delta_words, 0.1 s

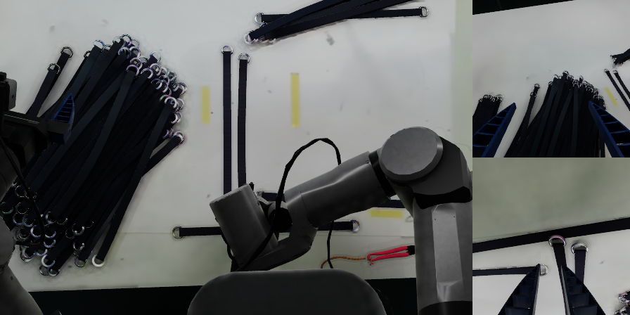R 28 1135 112, 4 98 18, -99 1 14, 29. L -324 922 275, 19 59 79, 98 -2 -21, 102. Camera 1172, 0 98 18, 100 0 0

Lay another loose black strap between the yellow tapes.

R right 25 up 4 away 3 cw 19
